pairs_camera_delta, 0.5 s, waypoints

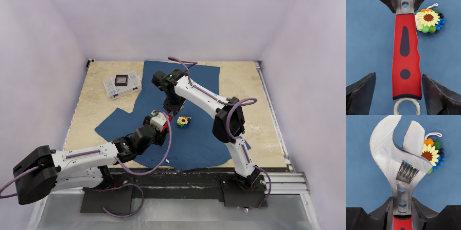R 2 -14 852, 13 29 95, 86 44 -25, 23. L -63 67 819, 43 -44 79, 85 50 -18, 63. Camera 855, 0 -48 -88

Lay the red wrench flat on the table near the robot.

R: position x=+0 y=+1 z=+3 rotation rx=-0.1 ry=+0.1 rz=+0.0 grip=-23 | L: position x=+18 y=-30 z=-29 rotation rx=+5.2 ry=+6.7 rz=-4.5 grip=-1
